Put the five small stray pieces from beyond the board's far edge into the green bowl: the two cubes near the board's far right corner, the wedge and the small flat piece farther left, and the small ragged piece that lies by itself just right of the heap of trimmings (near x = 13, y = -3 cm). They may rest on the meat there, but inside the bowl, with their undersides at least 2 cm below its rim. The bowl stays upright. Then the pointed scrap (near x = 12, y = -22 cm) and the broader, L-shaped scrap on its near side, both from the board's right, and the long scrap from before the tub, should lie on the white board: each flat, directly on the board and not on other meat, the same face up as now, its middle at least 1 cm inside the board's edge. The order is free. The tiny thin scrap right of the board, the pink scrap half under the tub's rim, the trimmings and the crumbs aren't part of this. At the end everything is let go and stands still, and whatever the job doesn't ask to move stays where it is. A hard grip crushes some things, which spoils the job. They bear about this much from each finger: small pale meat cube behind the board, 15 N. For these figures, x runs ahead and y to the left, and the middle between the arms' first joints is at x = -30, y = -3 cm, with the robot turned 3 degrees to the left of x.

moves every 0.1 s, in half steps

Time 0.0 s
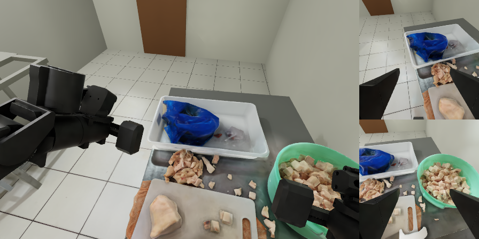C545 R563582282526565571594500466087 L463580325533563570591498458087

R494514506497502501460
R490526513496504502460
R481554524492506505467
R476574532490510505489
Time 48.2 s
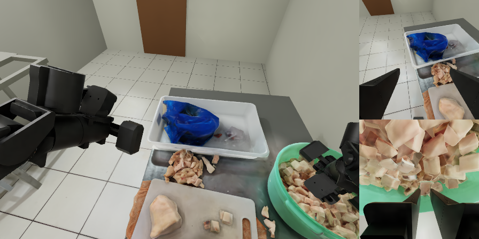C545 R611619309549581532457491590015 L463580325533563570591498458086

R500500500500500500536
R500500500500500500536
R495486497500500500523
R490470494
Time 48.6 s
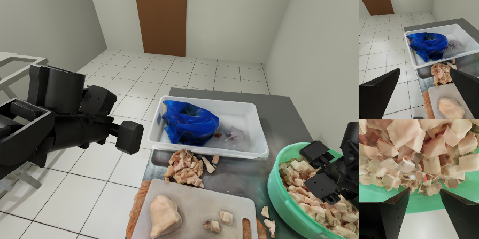C545 R611618308549582531457491590052 L463580325533563570591498458086

R466462479497500498500
R445462467492500498500
R420468447489500495500
R405470433486498496500
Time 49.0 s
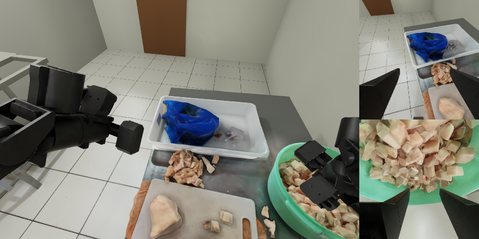C545 R598610300551582527456497590051 L463580325533563570591498458086

R393478425487494499500
R394482424488492500500
R397502427492488502500
R399516431492486505500
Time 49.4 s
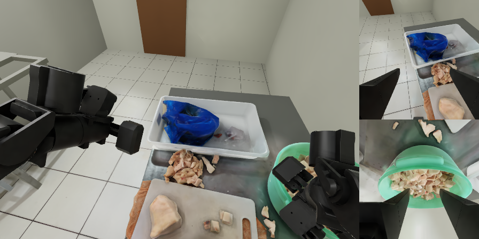C545 R577608285549584524450504587051 L463580325533563570591498458086

R413544442492484505500
R430562453495484504500
R454590472495480509500
R466604486495476511500
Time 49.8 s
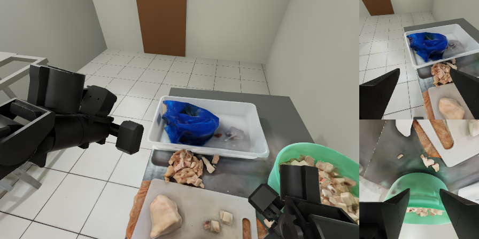C545 R564621277542587527440505580051 L463580325533563570591498458086

R482608498496474510500
R492602502498474511500
R503576507500484507500
R508552510500492504500
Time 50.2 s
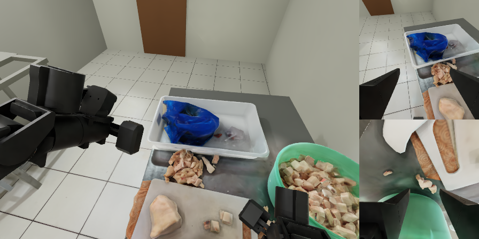C545 R563638277532590531429501570051 L463580325533563570591498458086

R505522508
R501508503
hold
hold
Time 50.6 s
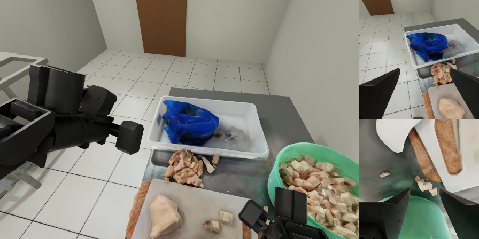C545 R564641278531590531428501570051 L463580325533563570591498458086

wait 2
R505514508500496500500
R507530516500492500500
R515540521500494500500
R519542523
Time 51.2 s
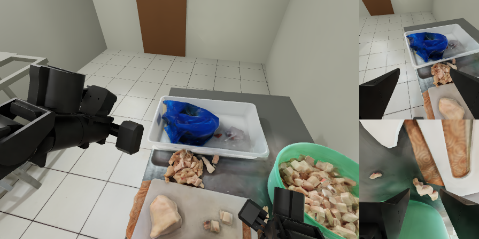C545 R566647281530590532426501567051 L463580325533563570591498458086

R517532522
R514522516
R506510509
R503502502
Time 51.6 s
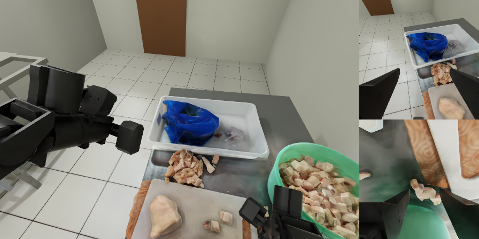C545 R568651284530590532426501567051 L463580325533563570591498458086

hold
hold
R500502500500500500495
R500502500500498500495
R500500500500500500495
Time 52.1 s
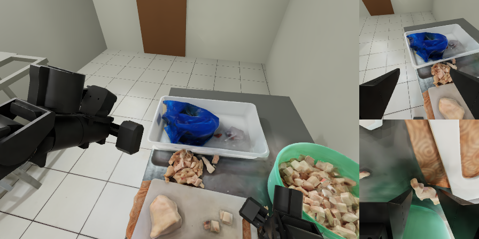C545 R568651284530590532426501567043 L463580325533563570591498458086

R500500500500500500495
R500500500500500500495
R498500499500498500495
R500500500500500500495
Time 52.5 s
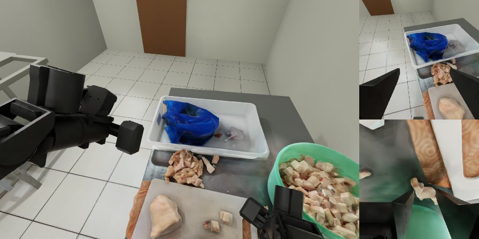C545 R568651284530590532426501567037 L463580325533563570591498458086

R498502499500500500495
R500500500500500500495
R500500500498500499495
R500500500500500500495
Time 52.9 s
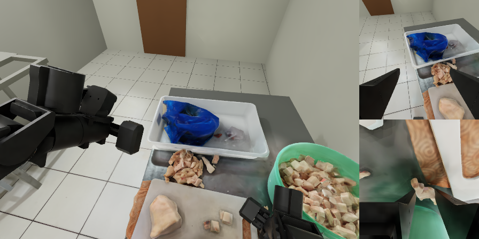C545 R568651284530590532426501567030 L463580325533563570591498458086

R502500501500500500495
R501502498500500500495
R500500500501500498495
R500500500500500500508
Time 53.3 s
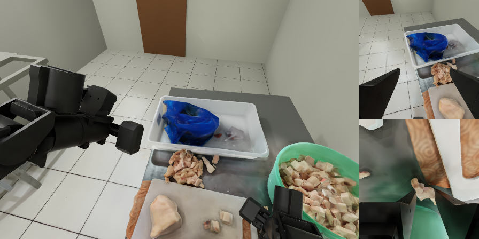C545 R568651284530590533426501567028 L463580325533563570591498458086

hold
hold
hold
hold
R490490496
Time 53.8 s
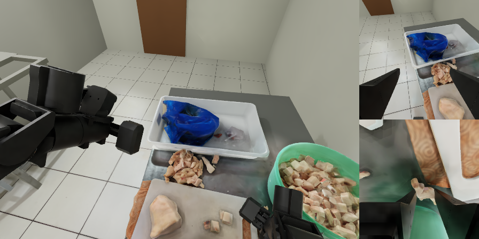C545 R568651284530590532426501567028 L463580325533563570591498458086

R485478491
R469472490503504499500
R459468491504506498500
R450474505505508499500
